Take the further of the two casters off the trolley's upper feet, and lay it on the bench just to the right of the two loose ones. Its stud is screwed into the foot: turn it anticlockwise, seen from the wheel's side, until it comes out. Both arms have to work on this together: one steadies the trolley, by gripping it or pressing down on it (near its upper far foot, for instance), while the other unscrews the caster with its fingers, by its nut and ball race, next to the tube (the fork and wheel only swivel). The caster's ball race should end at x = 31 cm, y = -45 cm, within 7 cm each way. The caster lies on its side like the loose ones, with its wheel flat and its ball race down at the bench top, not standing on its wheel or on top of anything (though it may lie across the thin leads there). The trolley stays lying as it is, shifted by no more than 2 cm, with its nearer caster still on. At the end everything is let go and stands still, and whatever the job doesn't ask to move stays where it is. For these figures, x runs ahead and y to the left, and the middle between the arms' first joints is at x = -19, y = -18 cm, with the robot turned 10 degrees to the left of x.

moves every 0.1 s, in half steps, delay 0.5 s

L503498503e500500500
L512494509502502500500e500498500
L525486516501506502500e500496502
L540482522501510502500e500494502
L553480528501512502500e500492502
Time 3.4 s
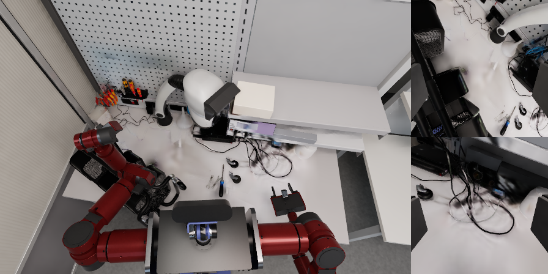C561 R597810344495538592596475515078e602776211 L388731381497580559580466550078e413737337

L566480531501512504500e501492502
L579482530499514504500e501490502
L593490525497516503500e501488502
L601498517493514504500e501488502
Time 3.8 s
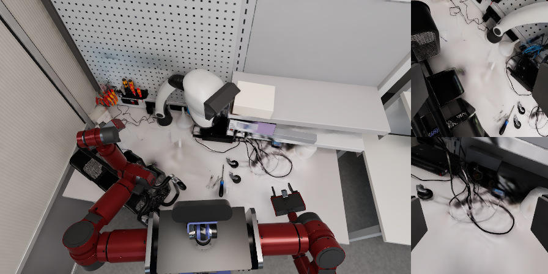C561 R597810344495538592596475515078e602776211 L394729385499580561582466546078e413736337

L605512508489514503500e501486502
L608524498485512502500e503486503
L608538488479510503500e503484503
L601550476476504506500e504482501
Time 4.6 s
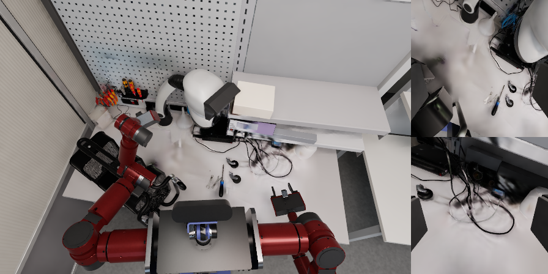C561 R597810344495538592596475515078e602776211 L436730391509587549591473532078e413731338

L534578436466480514500e506486500
L522574435469474515500e506488500
L513568433469472515500e506490500
L505562437471470516500e506490500
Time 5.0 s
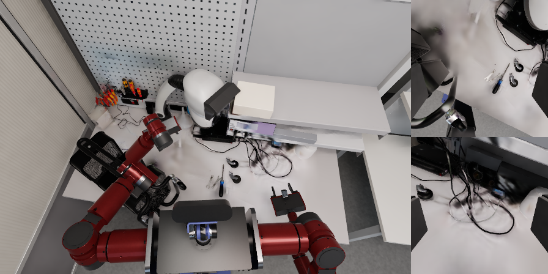C561 R597810344495538592596475515078e602776211 L454746381503596527590486541078e414728338

L500554442473468516500e507488498
L495544447477470517500e507490498
L493534455482472516500e507492498
L495528464486476515500e504494499
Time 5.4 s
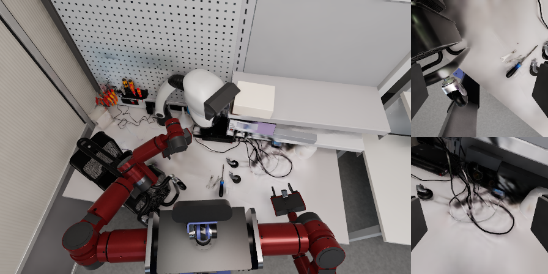C561 R597810344495538592596475515078e602776211 L460762366491600501581507558078e416725338

L495520472489480512500e504494499
L497514479492484508500e500496500
L497508489497492505500e500498500
L499502496e500500500
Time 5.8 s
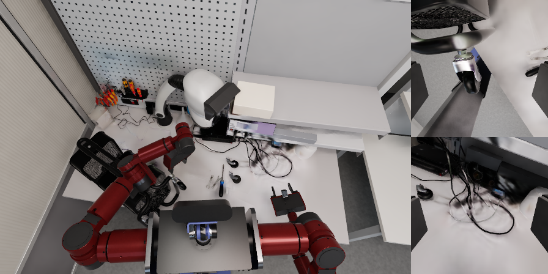C561 R597810344495538592596475515078e602776211 L459772354481596480564528572078e417723338

hold
hold
hold
hold
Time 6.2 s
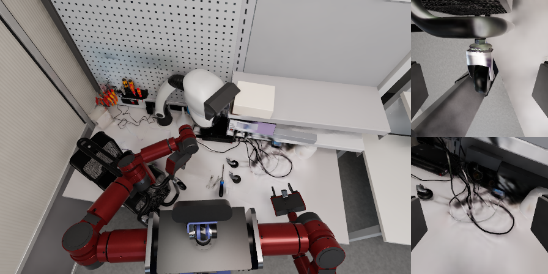C561 R597810344495538592596475515078e602776211 L459775350478593472553536577078e418723337

R493498504501500502500e501504504
R473490518504496507500e501514513
R446480534508492516500e503530528
R418468550513488524500e506542543
R393456558516482529500e506552557
R369440562517476533500e506558574
R352426558516470535500e507562588
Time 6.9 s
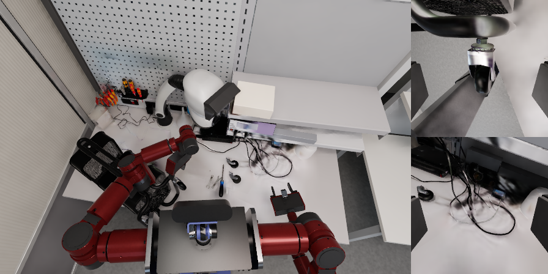C561 R594810346493537593596477516078e602779214 L459775350478593472553536577078e418722337

R333414549518466535500e507560603
R320408536517460531500e508556617
R315408514514454526500e505546627
R314408493513450522500e505536637
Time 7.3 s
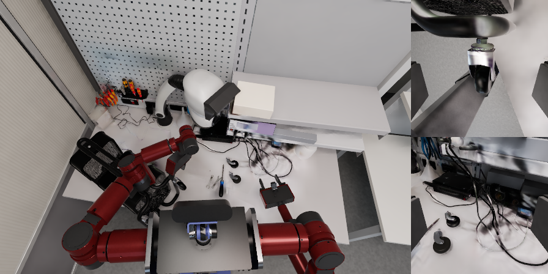C561 R572801357475524594596496527078e603788225 L459775350478593472553536577078e418722337

R320422472511448515500e504522641
R328442453509448506500e505508646
R346464441509450498500e504494643
R366490436507454489500e503480639
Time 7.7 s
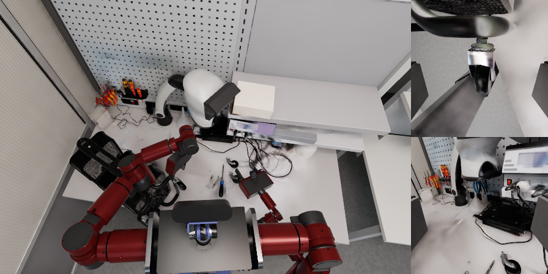C561 R534783364444505583582515555078e604799249 L459775350478593472553536577078e418722337

R388514437504458483500e502468632
R407536442504462476500e500458624
R433556454503470472500e501450614
R454566470503476470500e502446599
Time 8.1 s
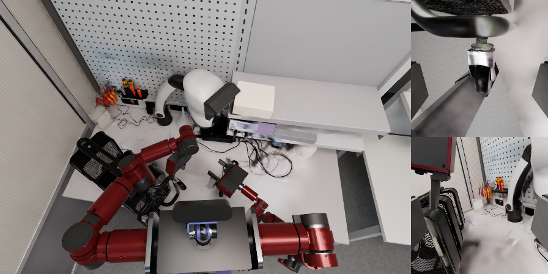C561 R497771354417497555554516583078e605801278 L459775350478593472553536577078e418722337

R475570485503482470500e502446585
R488568497503486472500e502446573
R500562506502490474500e502450560
R507552512503496478500e501458546
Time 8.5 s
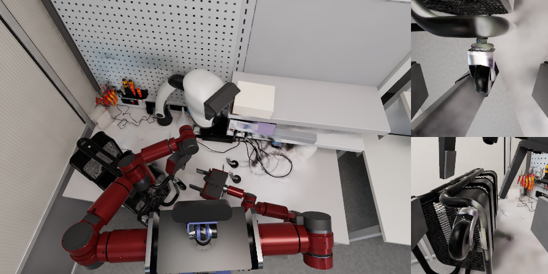C561 R476779341405511530531509595078e605794303 L459775350478593472553536577078e418722337

R507536514503498486500e501470531
R504522509502498492500e500482516
R503508505e500494506
hold
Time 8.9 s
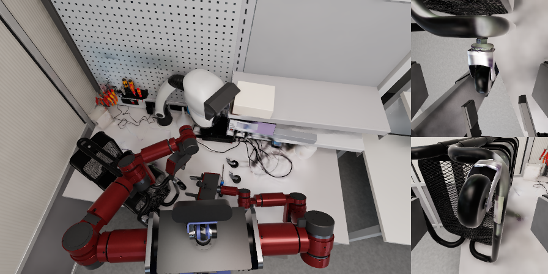C561 R473794339407531519521503598078e606784319 L459775350478593472553536577078e418722337

hold
hold
hold
R489504503
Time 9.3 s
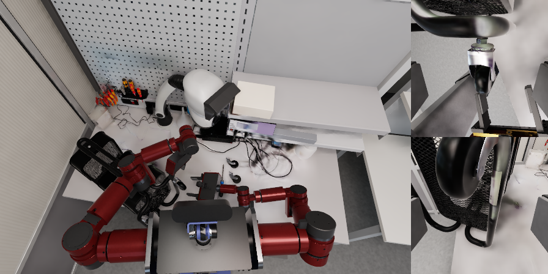C561 R474799341409537519520500598078e606779324 L459775350478593472553536577078e418722337

R480508507
R474510506
R474510506 Le509532498
R476510504 Le511538497
R485510511 L505504495
R493510519
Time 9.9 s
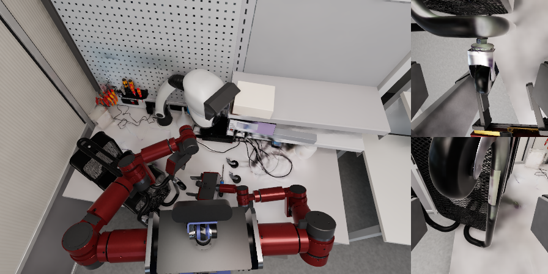C561 R472800342409537519520500598078e604779325 L459775350478593472553536577078e418723337

R503506521 L497498503
R510502519 Le516538492
R514500520 Le519544490
R514498520 L506504493
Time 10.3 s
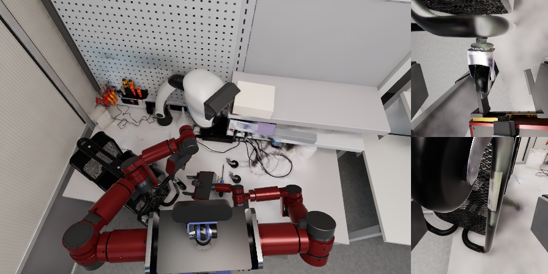C561 R467802344409537519520500598078e600779325 L459775349478593472553536577078e419727337

R512494519
R512490517 L495498503
R504498507
R499510498 Le512522493
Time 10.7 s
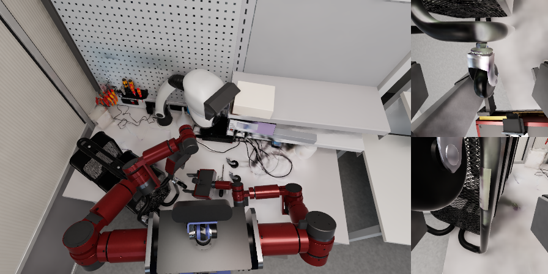C561 R469803348409537518520500598078e601777327 L459775350478593472553536577078e420729336

R493520494500500500495 Le512520493
R493526496500500502495 L503502497
R493528496
R492528498500500502500
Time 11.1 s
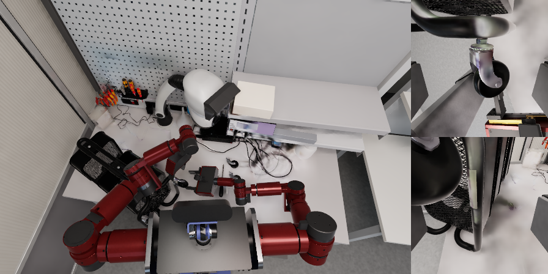C561 R471802351409537519520500598078e602776328 L458775350478593472553536577078e421731336

R492526498
R497518497
R490514498499500504495e490518483 L500506500
R484518500501500504495 L499510498498500501500
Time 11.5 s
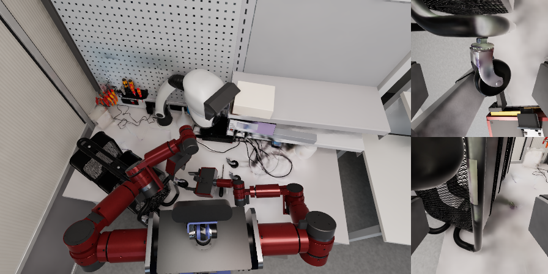C561 R470807351409537519520500598074e601779325 L459775350478593472553536577078e422733335

R482522500500500502495 L497512497
R482522500 L498512500498500501500
R481522501500500502500 L496512499496498501500
R488512499 L498506500
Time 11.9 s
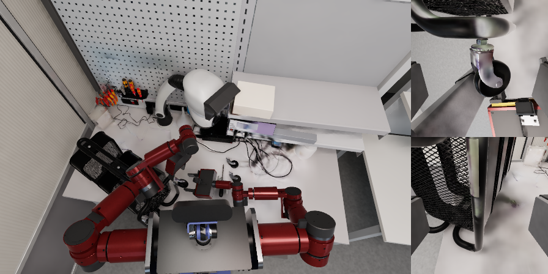C561 R468811351408535519520500598072e599782322 L458776350478593472553536577078e423734335

R484508498500500502495 L498508500
R479508503501500504495 L498510500500500502500
R477510502501500504495 L496512499497500503500
R479510501 L499508498
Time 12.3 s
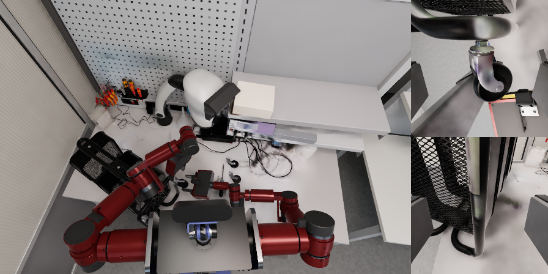C561 R464815351408533519520500598068e595785319 L458778349477592469552538576078e423735335

R479506501 L499508498
R481506501 L498508500498500501500
R486504499 L498506500
R488502499500500502495 L500504500
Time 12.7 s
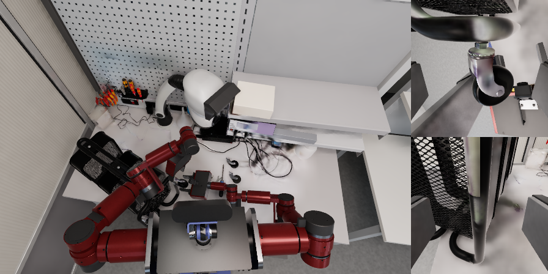C561 R461817352407531519520500598063e591787316 L457780349476592468552540576078e423736335

R487502501500500502495 L498506500
R487502501 L498506500e507510496
R487500501501498502500 L498506500500500502500e507508496
R489500501 L500504498
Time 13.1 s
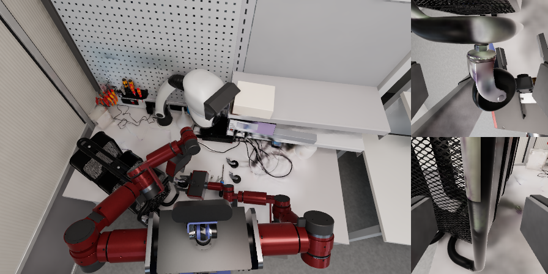C561 R457818352407531519520500598062e586788315 L457782349475591467552541575078e423737335

R492502500 L500504500
R492500500 L500504500498498501500
R492500500
R492500500 L498502500
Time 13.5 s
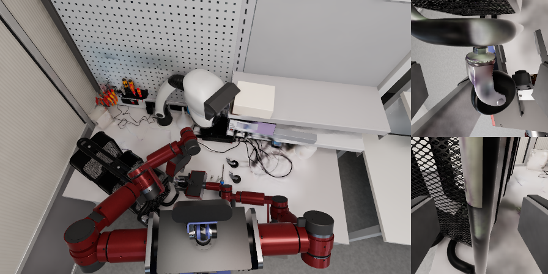C561 R455819353406529519520500598058e584788314 L457783349475591467551542575078e423737334

R492500500
R494500500
R494500500500500502500 L500502500
R494500500
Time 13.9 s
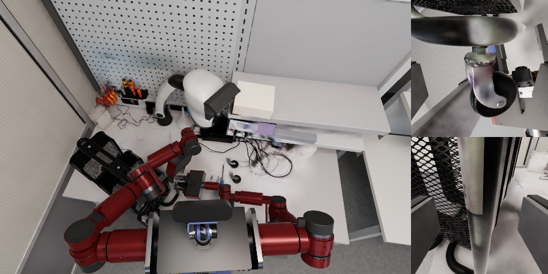C561 R453819353406529519520500598058e582788314 L457783349474590466551543575078e424738334

R496500499 L500502500
R496500499 L498502500
R494500500 L498504500
R494500500
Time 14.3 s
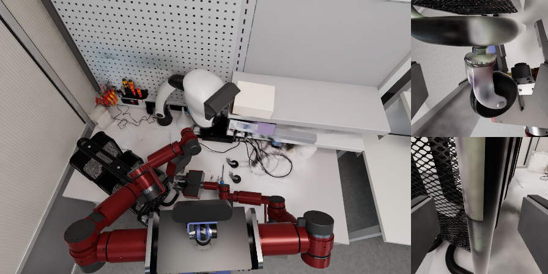C561 R452819353406529519520500598058e580788314 L457784349474590466551543575078e424738334

R494500499
R494500499 L500502500498500501500
R496500501
R496500501 L500502498
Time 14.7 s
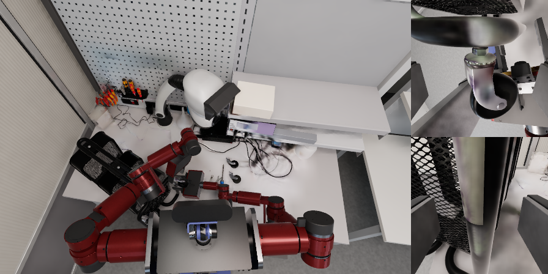C561 R451819353406528519520500598058e579788314 L456784349474590466551543575078e424738334

R498500500500500502495
R499500498500500502495
R498502500500500500490
R500500500500500500490
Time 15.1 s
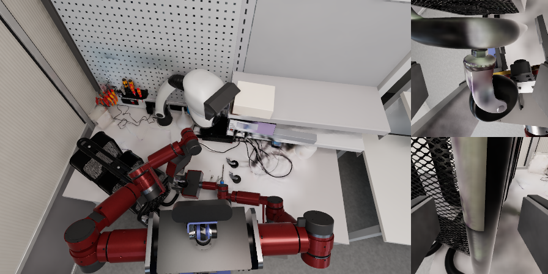C561 R450819354406528519520500598058e578787314 L456785349474590465550544574078e424738334

R500500500500500500490
R500502500500500500490
R500500500500500500490
R500500500500500500490
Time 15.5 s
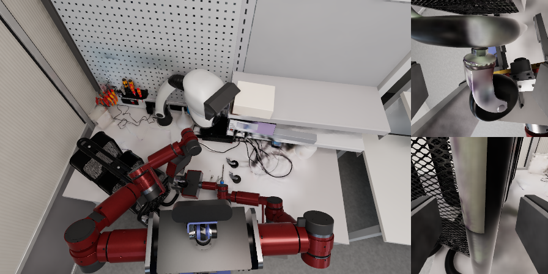C561 R449819354406528519520500598049e578788313 L456785348474590465550544574078e424738334

R500500500500500500490
R500500500500500500490
R500500500500500500490
R500500500500500500490
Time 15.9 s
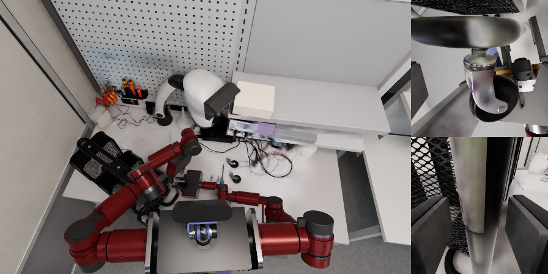C561 R449819353406528519520500598035e577787313 L456785348473590465550544574078e424738334

R500500500500500500490
R500500500500500500495
R500500498500500500495
R500500498500500500495
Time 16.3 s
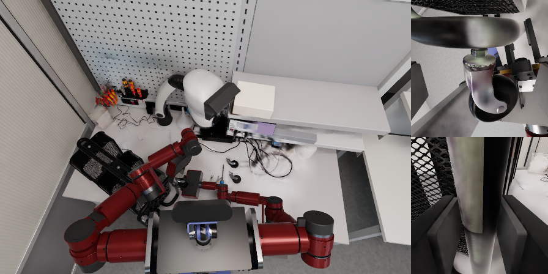C561 R450819354406528519520500598023e577787313 L456785348473590465550544574078e424738334

R500500500500500500505
hold
hold
L499504498498500501490
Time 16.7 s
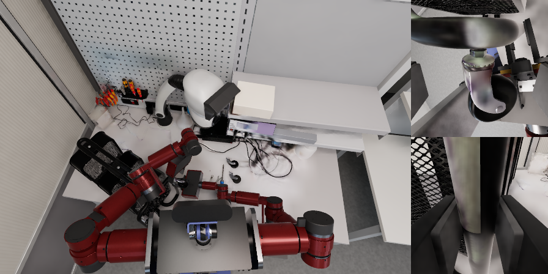C561 R450819354406528519520500598023e577787313 L456785348473590465550544574078e424738334

L497510495495500503490
L497512495495500503491
L495510495497500503493
L497510495497502503500
L497510495
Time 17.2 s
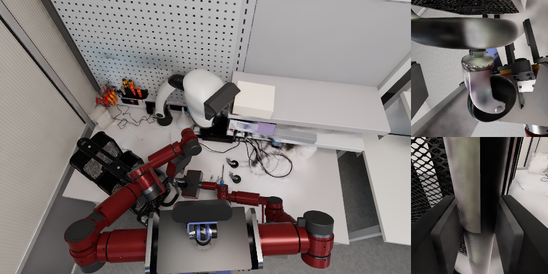C561 R450819353406528519520500598023e577788313 L456785348473589464550545574071e424738334

L497508495498500501500
L497508497496498501500
L499506498
L499504498498500501500
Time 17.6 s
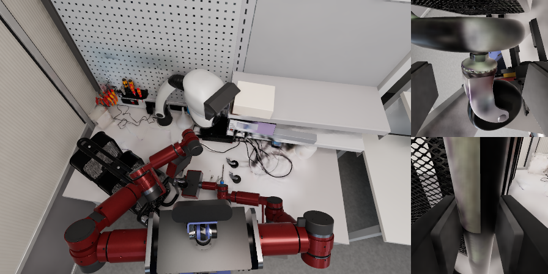C561 R450819353406528519520500598023e577788313 L455788347471588462549548572062e425739334

L499506498
L499504498498500501500
L499504498
L499504498
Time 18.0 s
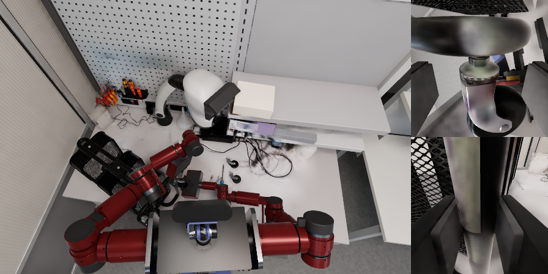C561 R450819353406528519520500598023e577788313 L455789347470587460549550572062e425739333

L499504498
L497504497
L497504497
L498506500
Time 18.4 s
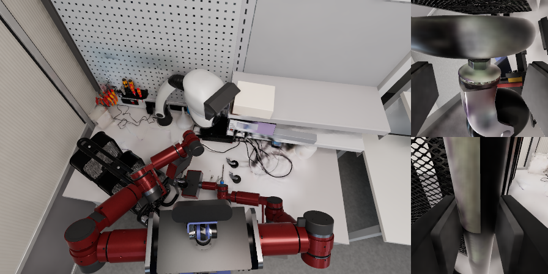C561 R450819353406528519520500598023e577788313 L455790346469586458548552571062e425740333

L498506500
L497504497
L497504497
L498504500
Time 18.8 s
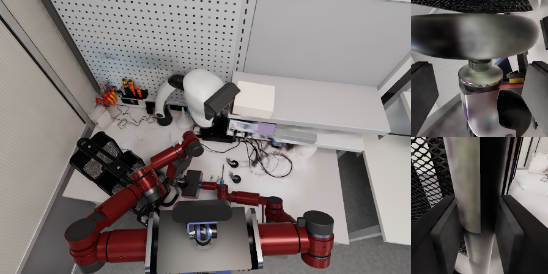C561 R450819353406528519520500598023e577788313 L454791346470586458549552571062e425741333

L498502500500500500490
L500500500500500500490
L500502500500500502481
L500500500500500500481
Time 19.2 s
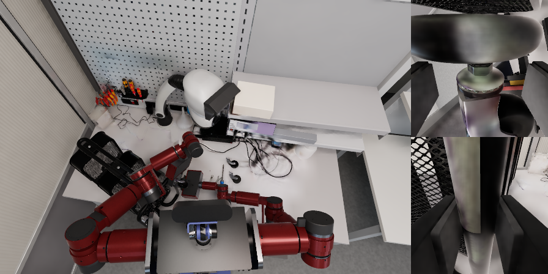C561 R450819353406528519520500598023e577788313 L454792345470586458549552571062e424742333

L500500500500500500481
L498502500500500500481
L500500500500500500481
L500500500500500500490
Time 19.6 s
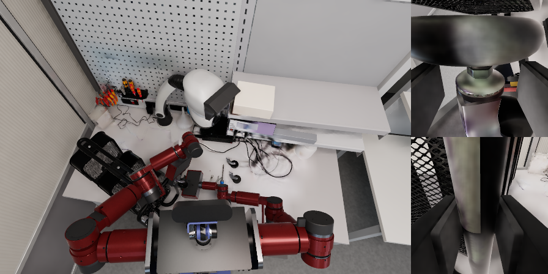C561 R450819353406528519520500598023e577788313 L454792345469585458548552570042e424742333

L500500500500500500490
L500500500500500500490
hold
hold
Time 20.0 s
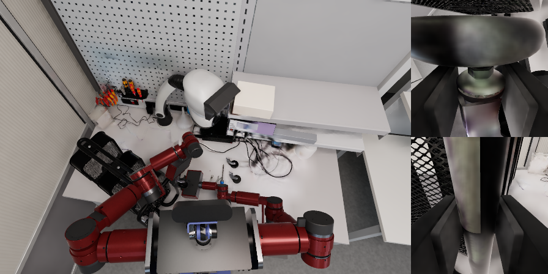C561 R450819354406528519520500598023e577788313 L454792345469586458548552571029e424742333

hold
L500500500505500497490
L500500500510500494490
L500502500512500493490
